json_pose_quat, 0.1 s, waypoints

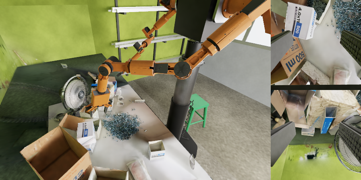R 449 -433 264, 66 -25 -70, 28 96 -8, 67. L 666 132 316, 21 -24 -95, -96 -24 -15, 73. Base. Camera 620 730 868, -24 -79 -56, -96 29 0
{"right": {"position": [0.449, -0.433, 0.264], "rotation": [0.375, 0.118, 0.915, -0.090], "gripper": 0.067}, "left": {"position": [0.666, 0.132, 0.316], "rotation": [0.029, 0.770, -0.617, 0.160], "gripper": 0.073}, "base": [0.000, 0.000, 0.000]}

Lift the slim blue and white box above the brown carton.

{"right": {"position": [0.449, -0.434, 0.264], "rotation": [0.373, 0.123, 0.915, -0.089], "gripper": 0.066}, "left": {"position": [0.666, 0.133, 0.316], "rotation": [0.029, 0.770, -0.617, 0.158]}, "base": [0.013, 0.007, -0.007]}
